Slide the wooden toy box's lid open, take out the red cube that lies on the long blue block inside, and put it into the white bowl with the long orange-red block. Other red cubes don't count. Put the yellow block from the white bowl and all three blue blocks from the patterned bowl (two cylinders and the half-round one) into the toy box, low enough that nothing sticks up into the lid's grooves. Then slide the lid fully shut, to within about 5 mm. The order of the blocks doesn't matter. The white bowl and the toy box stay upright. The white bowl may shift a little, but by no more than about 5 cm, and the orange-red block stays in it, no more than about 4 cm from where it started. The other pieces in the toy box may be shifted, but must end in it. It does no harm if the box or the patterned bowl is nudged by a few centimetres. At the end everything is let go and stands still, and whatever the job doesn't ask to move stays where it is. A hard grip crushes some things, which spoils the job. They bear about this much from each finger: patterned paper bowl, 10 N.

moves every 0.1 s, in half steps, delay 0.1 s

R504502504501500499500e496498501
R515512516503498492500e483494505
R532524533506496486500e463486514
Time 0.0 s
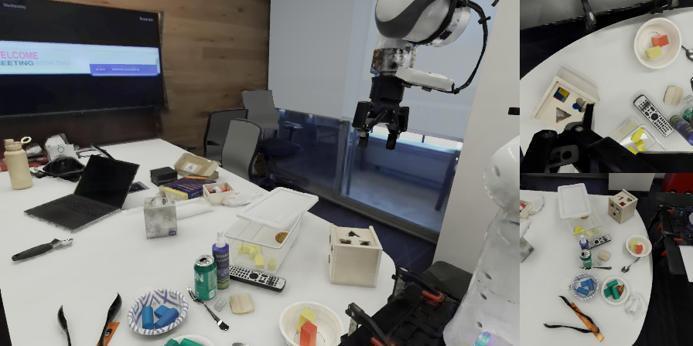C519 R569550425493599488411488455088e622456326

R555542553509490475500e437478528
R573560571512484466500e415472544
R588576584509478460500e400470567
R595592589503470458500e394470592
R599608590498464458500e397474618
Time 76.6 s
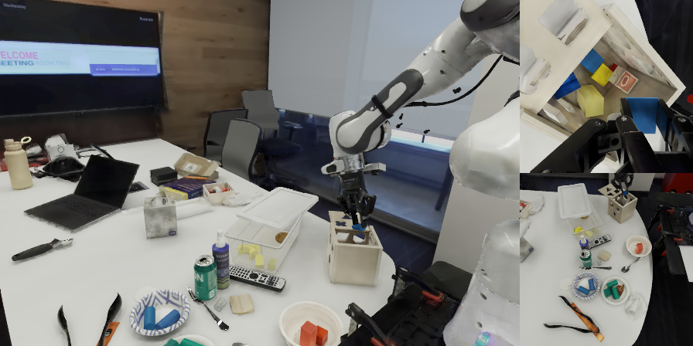C519 R581620464521594472556465425028e620480409

R511576486501506501490
R507570487504506501490
R503554492506506500490
R500544494506504500490
R499536496507504499490
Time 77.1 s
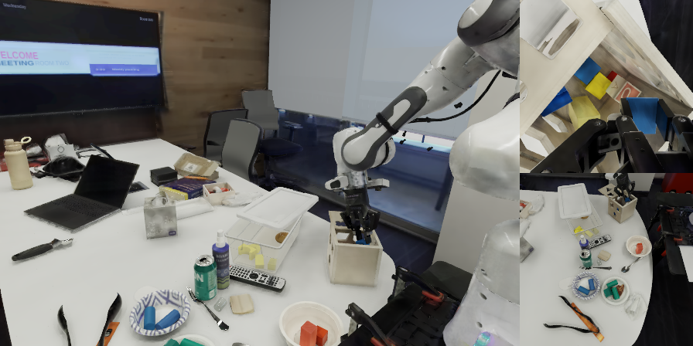C519 R584632460520593470556464426028e623487413

R500534497507504499490
R501534496507504499490
R503534494507504499490
R501534493507504499490
R501534493507504499490
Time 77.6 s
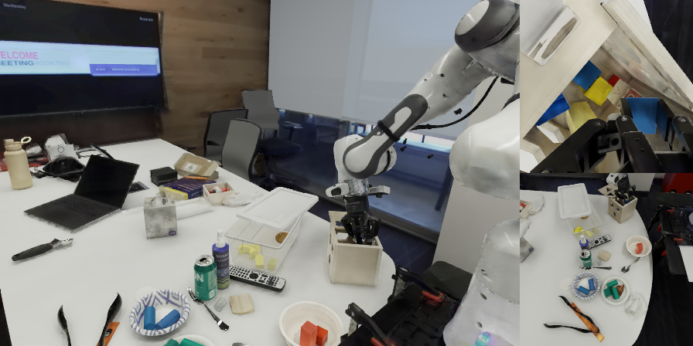C519 R585637459520593470556464426028e624489415

R500526497506504500490
R499518499506504500490
R497512503507504499490
R497508506507504499490
R497506506507504499514
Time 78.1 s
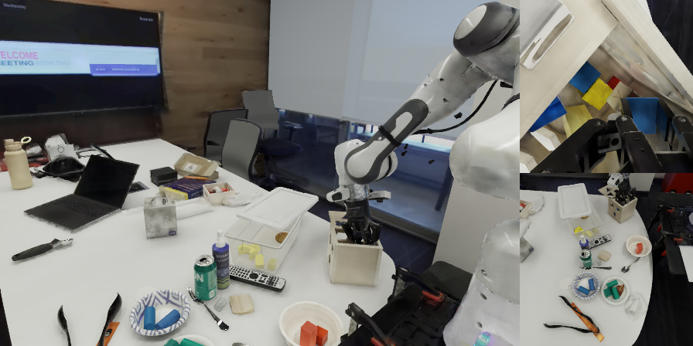C519 R585640458520593470556464426028e624491415

R499506504507504499508
R500504503504504499508
hold
R503496500
R503494500
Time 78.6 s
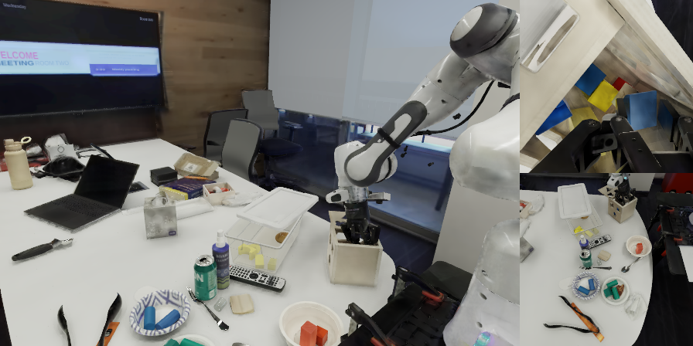C519 R585641458519594471555465424036e623491416

R504494499
R504494499
R501494499
hold
hold
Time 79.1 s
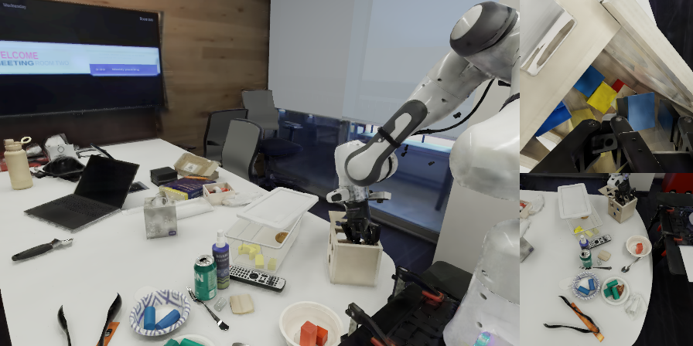C519 R585641459520594472554466423036e622490416

hold
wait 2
R494486503
R491470508
R489454514
R487442515
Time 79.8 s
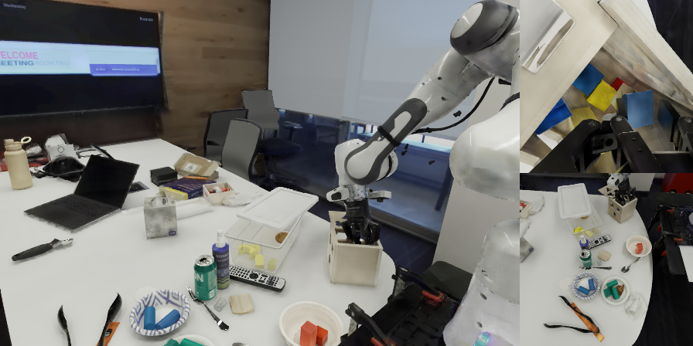C519 R585639459519594472554466423036e622489415

R486420520
R487404521496494499500
R469386517496502499500
R453376512496510499500
R421406485496530499500
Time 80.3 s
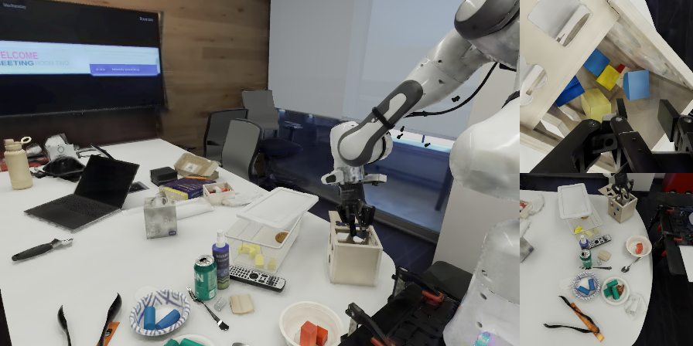C519 R578623463518595473551468420036e619482410

R396438459497548497500
R380472438497562497500
R372494424497566497500
R369502424499570499500
R366502426501570499500
